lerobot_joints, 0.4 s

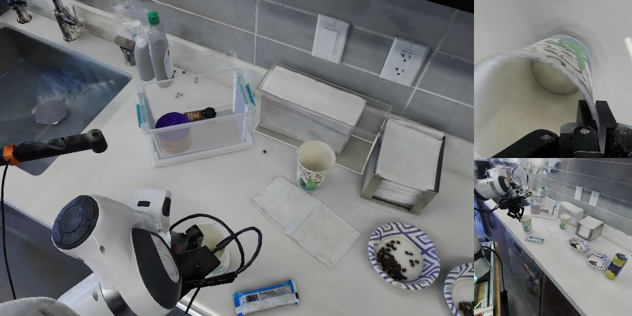R joints 14 -16 40 -162 -24 158 -6, 281 291 100, 35 -6 -93, -92 15 -36, 7. Camera 156 31 851, 40 40 -83, 71 -71 0
{"j1.pos": 13.6, "j2.pos": -16.2, "j3.pos": 39.8, "j4.pos": -162.3, "j5.pos": -24.0, "j6.pos": 158.3, "j7.pos": -6.0, "grip.pos": 8}

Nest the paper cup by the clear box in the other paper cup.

{"j1.pos": 24.2, "j2.pos": -28.4, "j3.pos": 30.9, "j4.pos": -163.0, "j5.pos": -14.5, "j6.pos": 148.9, "j7.pos": -15.4, "grip.pos": 8}
